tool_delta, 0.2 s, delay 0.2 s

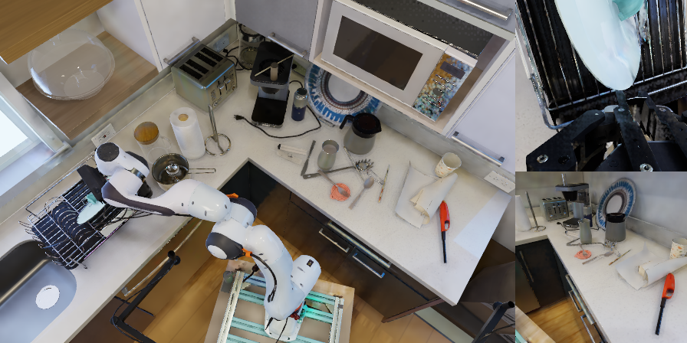R -591 1255 667, -32 93 19, -57 -35 74, 18. Camera 1502, 0 87 49, 100 0 0

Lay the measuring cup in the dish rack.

R598523511491543532482
